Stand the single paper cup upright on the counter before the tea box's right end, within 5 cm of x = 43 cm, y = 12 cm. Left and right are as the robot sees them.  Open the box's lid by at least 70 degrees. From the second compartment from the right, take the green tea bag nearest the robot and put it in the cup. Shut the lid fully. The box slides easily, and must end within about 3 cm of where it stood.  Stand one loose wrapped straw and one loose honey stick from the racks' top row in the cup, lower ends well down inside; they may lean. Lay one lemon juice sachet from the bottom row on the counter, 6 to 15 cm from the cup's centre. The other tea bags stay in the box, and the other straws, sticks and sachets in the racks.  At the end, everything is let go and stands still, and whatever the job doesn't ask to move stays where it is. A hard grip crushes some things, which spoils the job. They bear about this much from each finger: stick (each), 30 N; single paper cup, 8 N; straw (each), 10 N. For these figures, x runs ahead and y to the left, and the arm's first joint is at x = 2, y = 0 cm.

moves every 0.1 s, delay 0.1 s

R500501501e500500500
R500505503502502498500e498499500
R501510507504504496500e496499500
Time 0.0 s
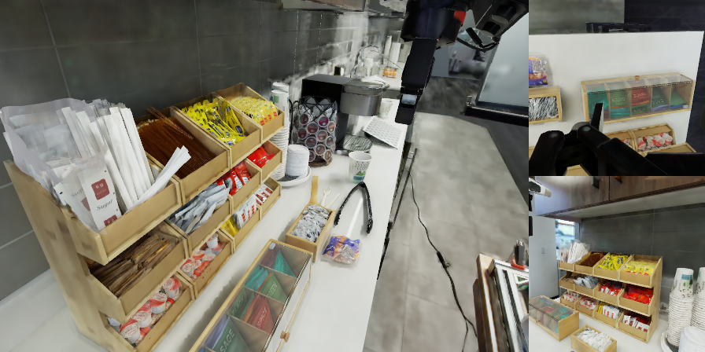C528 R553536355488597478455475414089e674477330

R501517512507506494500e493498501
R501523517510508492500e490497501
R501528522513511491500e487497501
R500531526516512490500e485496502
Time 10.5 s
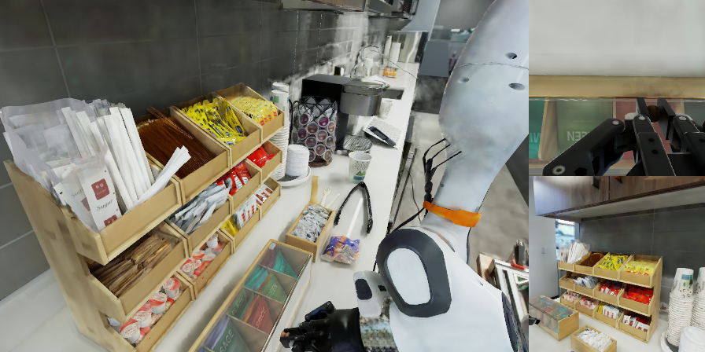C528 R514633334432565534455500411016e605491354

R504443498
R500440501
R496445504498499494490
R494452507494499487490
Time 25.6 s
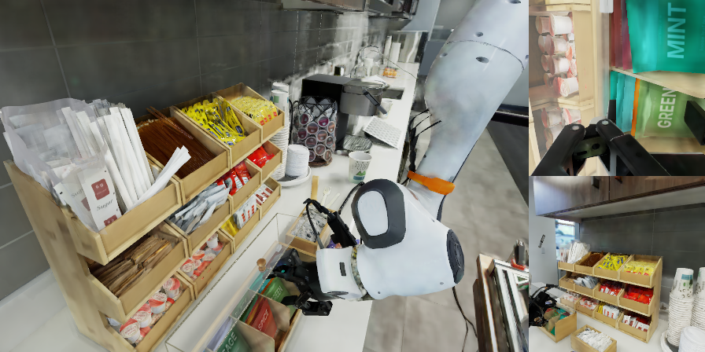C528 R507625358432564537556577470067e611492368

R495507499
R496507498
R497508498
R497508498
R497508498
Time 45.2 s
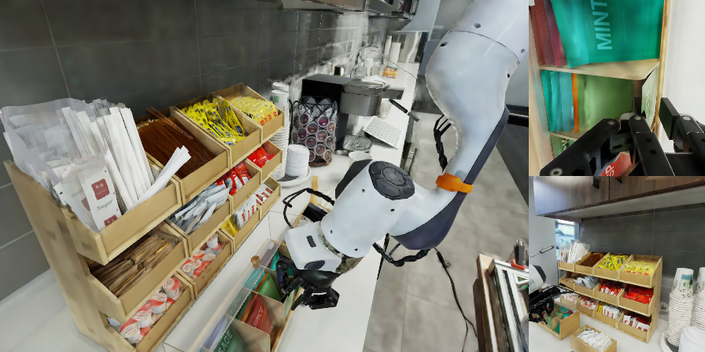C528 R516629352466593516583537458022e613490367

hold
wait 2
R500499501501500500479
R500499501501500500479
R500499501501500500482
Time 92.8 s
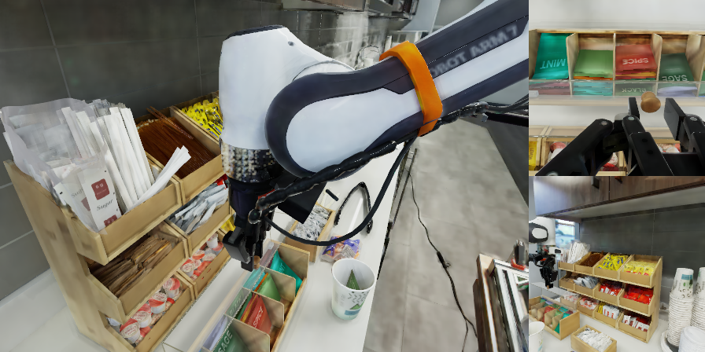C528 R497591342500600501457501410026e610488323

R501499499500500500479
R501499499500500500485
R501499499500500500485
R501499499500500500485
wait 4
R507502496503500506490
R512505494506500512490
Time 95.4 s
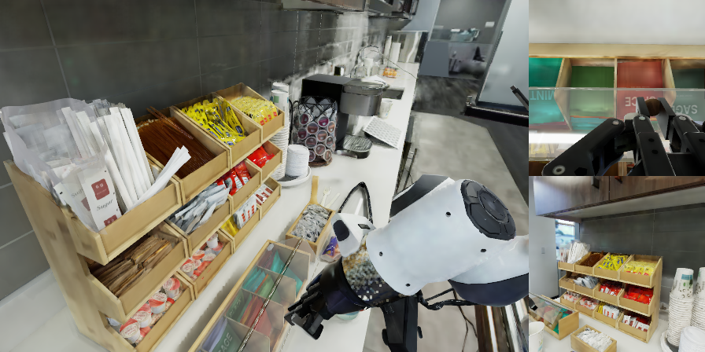C528 R515616333452584525455501411016e623486308

R498533502
R497533503
R497528504
R496525504
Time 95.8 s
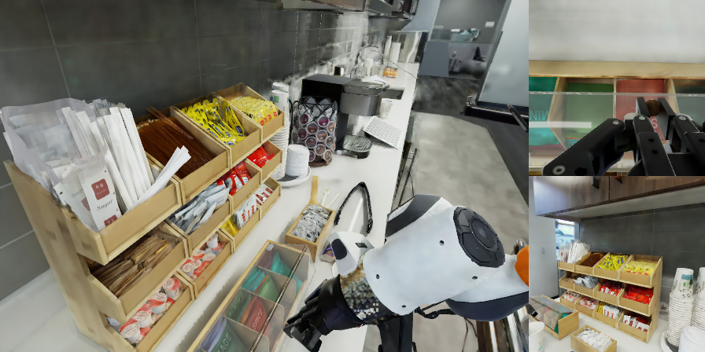C528 R514623332451583525456501410016e617493301

R496522505
R496520505
R496519505
R495518505
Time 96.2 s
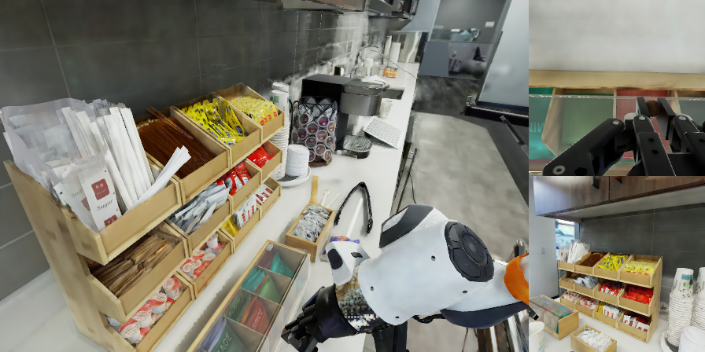C528 R514628333451583526456502410016e614497298

R495517505
R495516505
R496514505
R497511504
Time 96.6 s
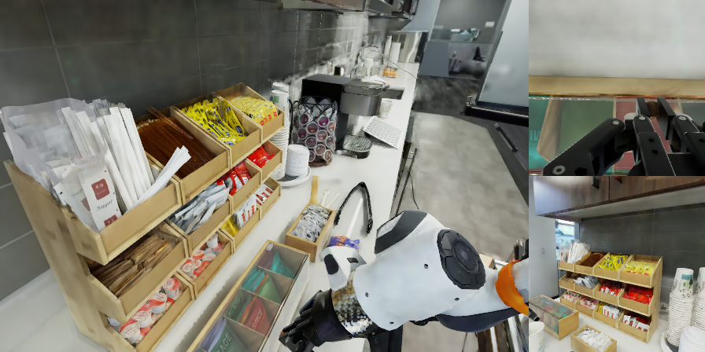C528 R513631333451583526456502410016e611499297

R498509504
R498507503
R498507503
R498507503
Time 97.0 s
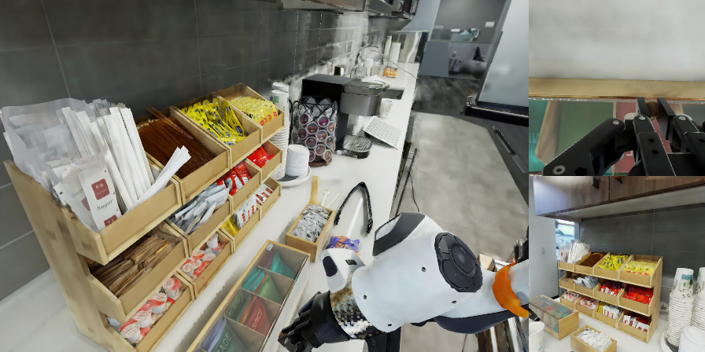C528 R512632333451583526456502410016e610501296

R499506503
R499505503
R500503502
R501502501
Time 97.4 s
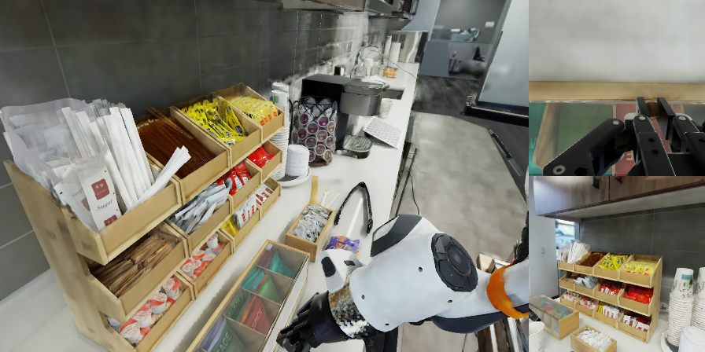C528 R512633334450583525456501410016e609502295

R501502501
R501502501
R501502501500500500521
R501502501500500500521
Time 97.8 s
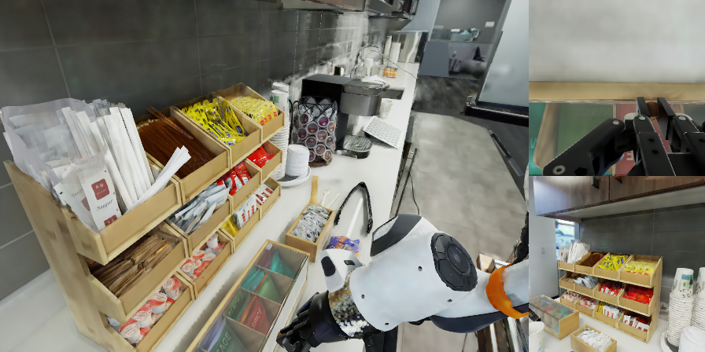C528 R512633334450583525456500410016e609502295

R501502501500500500521
R500500499500500500512
R499497496
R499496495
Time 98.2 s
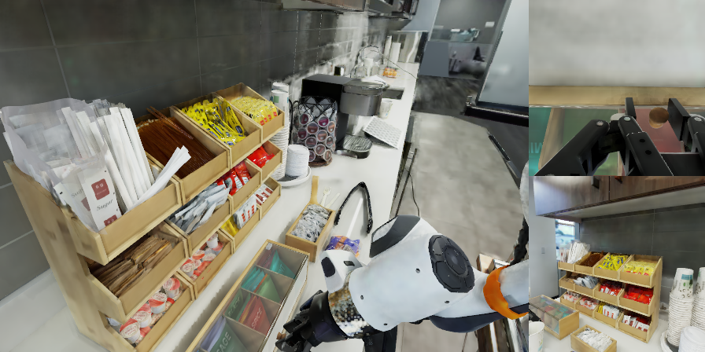C528 R512634335451583526455501411037e608503295

R499496496
R500496497
R500496497
R500497497
R501497498
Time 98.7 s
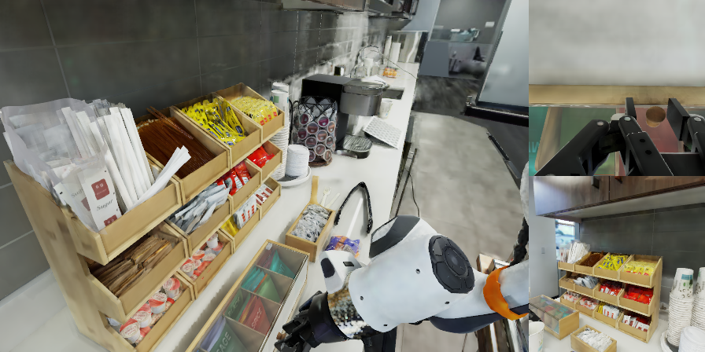C528 R512634335450583526455501410036e608503295

R501497499
R502498500
R502498501
R503499502
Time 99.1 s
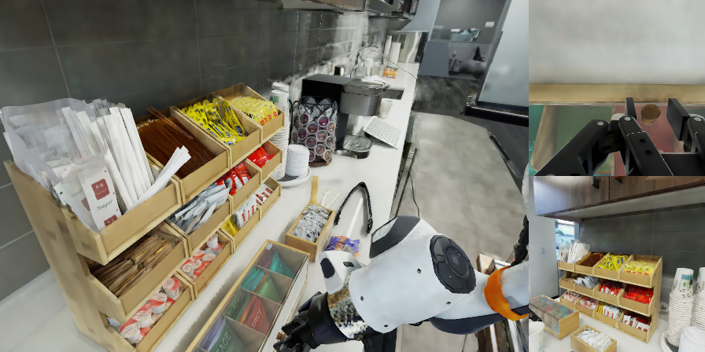C528 R511633334450583525456500410036e608503295

R503500502
R503500503
R503500503
R503500502
R503500501
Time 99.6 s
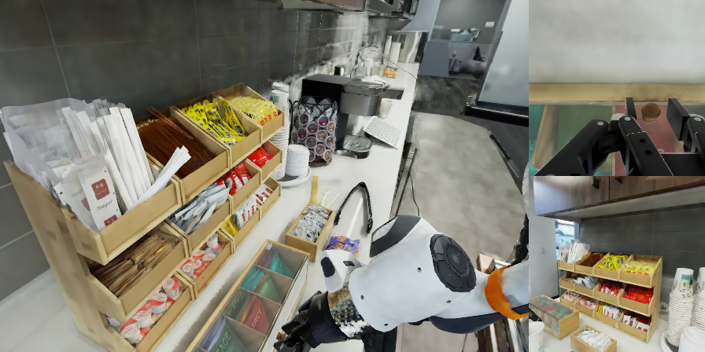C528 R512633334450583525455500411036e608503295

hold
hold
hold
hold
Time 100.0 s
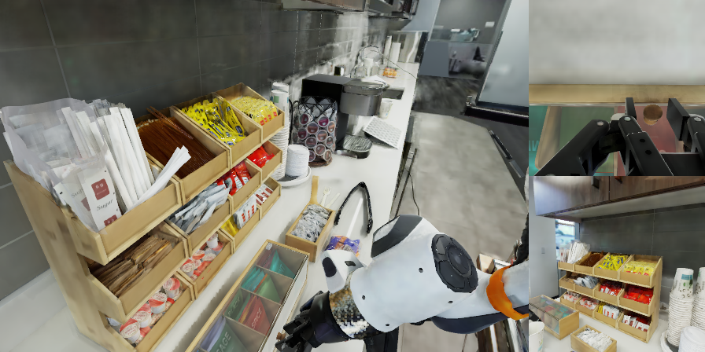C528 R512633334450583525455500411036e609502295

hold
R512483494500499500486
R524467488500499500486
R525448487500500500489
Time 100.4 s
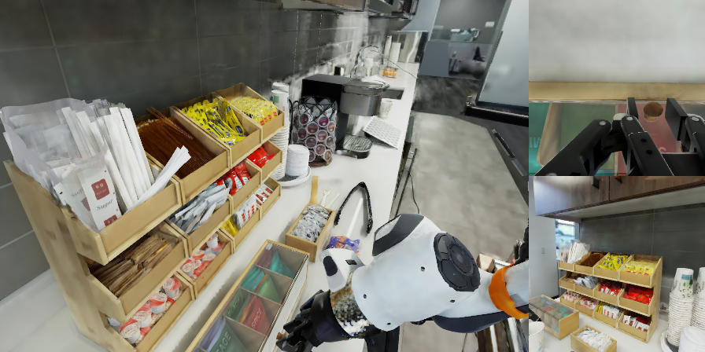C528 R513631334450582526455501411029e612500295

R522437487
R517432489497500498500
R513433492496499498500
R511454492495498497500
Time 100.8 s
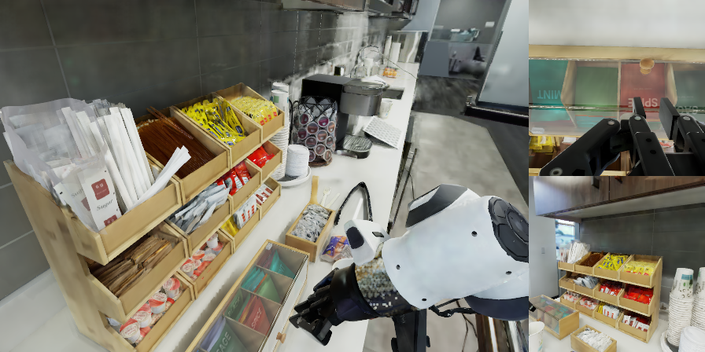C528 R517611332449580530454504411022e628488301

R508461492495498498500
R504471492496498498500
R498455492497498500500
R494462492498499502500
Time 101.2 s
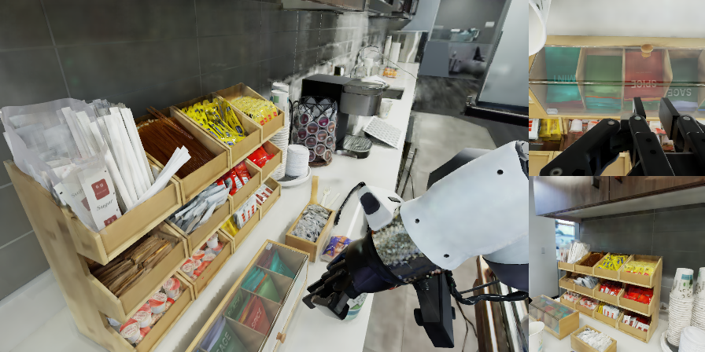C528 R522601332452583527455503411022e640479315

R490468493498499503500e519496508
R488475494499499504500
R487479496500500505500
R485480497500500505500
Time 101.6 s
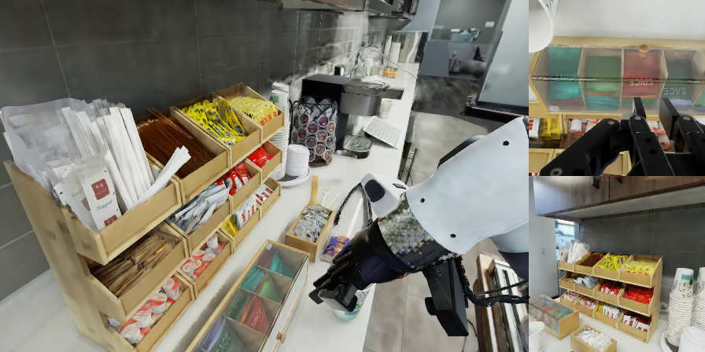C528 R524597331454585525456503410022e645477320

R484479498500500506500
R484478497500500506500
R484479497500500506500
R487483498500500505500
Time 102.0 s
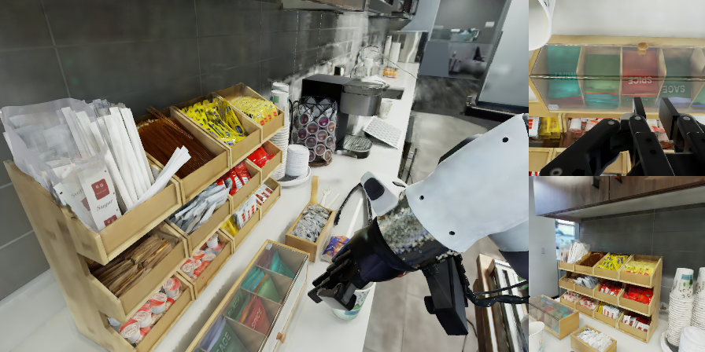C528 R522596331453585525455502411022e645477320

R492488499501500504500
R497494500
hold
hold
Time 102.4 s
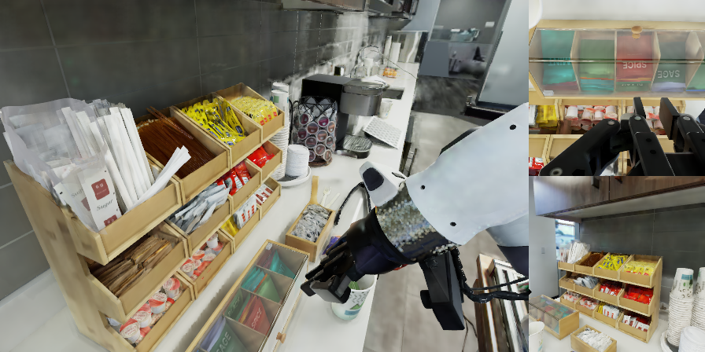C528 R519591330450583525456501410022e646477318

R502503500
R503504500
R502504500
R502503500
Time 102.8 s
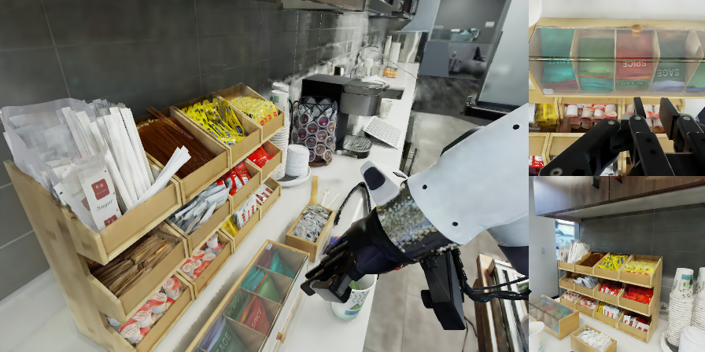C528 R520591330450583525456501410022e646477318

hold
hold
R499499502
R499499502
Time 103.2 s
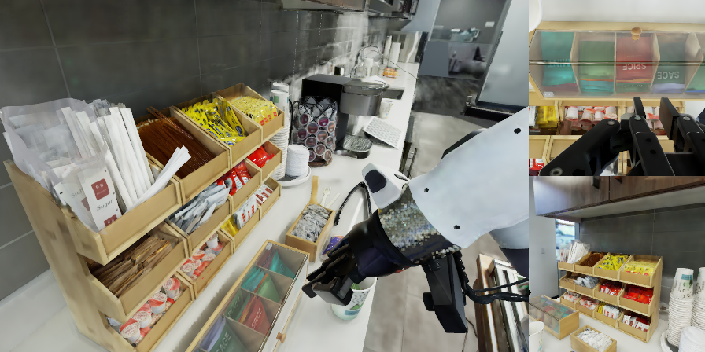C528 R520592330450583525455500411022e646477318

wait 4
Re499499503
R498501501e497500502
R496502503501499499500e495500502
R494503506e491500502
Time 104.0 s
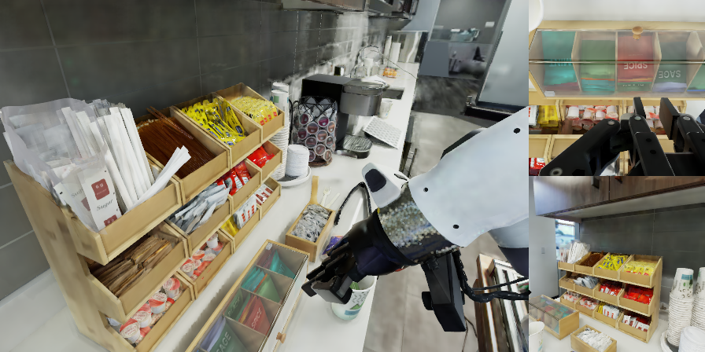C528 R520592330450583526455501411022e646477318

R491503509502499498500e488501502
R488503511502499498500e485501503
R486504512502498497500e482501504
R484505514502497496500e479501506
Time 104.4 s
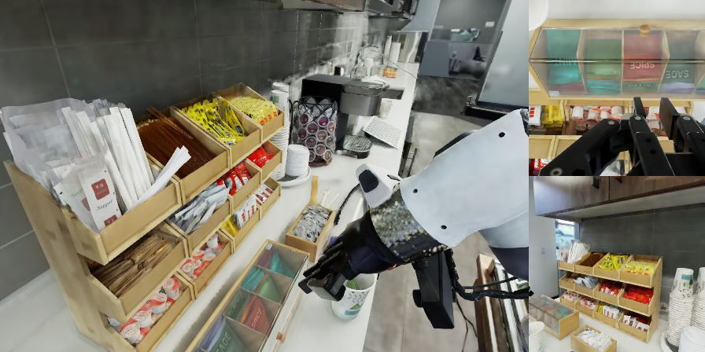C528 R519594333451583528454502411022e643478317

R482506515502497496500e476501509
R480507515501497496500e475501512
R479507515500497496500e474501516
R478506515499497496500e474500521
